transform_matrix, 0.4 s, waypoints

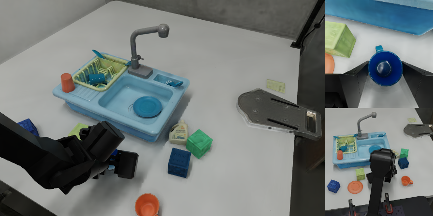R 418 -102 37, 59 18 -79, 28 -96 -2, 56. Camera 204 -360 569, 62 28 -73, 43 -90 2
matrix: 0.759 0.276 0.590 0.418 0.208 -0.961 0.182 -0.102 0.618 -0.015 -0.786 0.037; gripper: 0.056

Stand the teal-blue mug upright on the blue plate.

matrix: 0.763 0.265 0.589 0.418 0.199 -0.964 0.175 -0.102 0.615 -0.017 -0.789 0.057; gripper: 0.049
